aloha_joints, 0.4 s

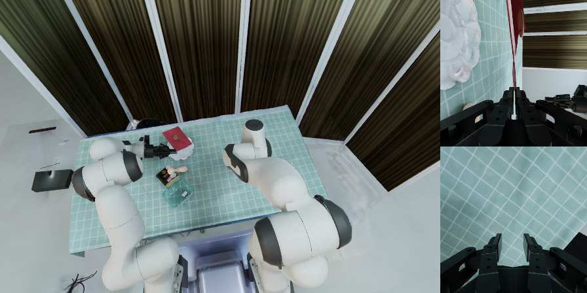R joints -15 -17 24 -149 9 133 5, 411 -189 200, -1 0 -100, -75 -66 1, 30. L joints 16 40 2 -106 -71 92 13, 580 195 121, 5 -97 -23, 1 -23 97, 2. Camera -114 -23 1216, 54 -3 -84, -9 -100 -1
[0.286, 0.700, 0.040, -1.849, -1.234, 1.597, 0.219, 0.03, -0.267, -0.294, 0.419, -2.602, 0.163, 2.319, 0.091, 0.36]

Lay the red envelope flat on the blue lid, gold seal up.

[0.285, 0.691, 0.042, -1.856, -1.225, 1.596, 0.219, 0.00, -0.267, -0.294, 0.419, -2.602, 0.163, 2.319, 0.091, 0.36]
